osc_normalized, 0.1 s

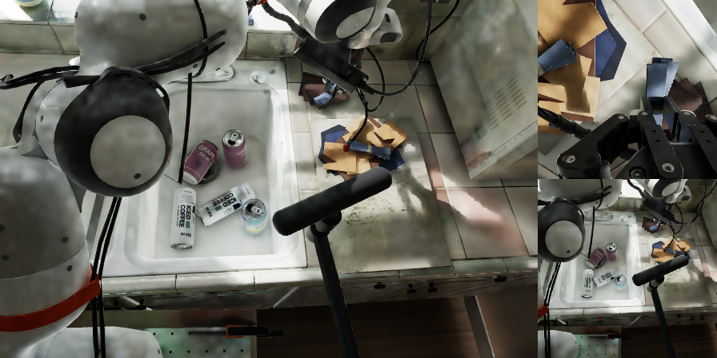R 566 -439 97, 1 -7 -100, 66 75 -5, 19. Camera 29 -212 740, 42 -11 -90, -1 -99 11

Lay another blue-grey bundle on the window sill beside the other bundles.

[0.096, 0.137, 0.049, 0.001, -0.012, 0.081, 1.00]
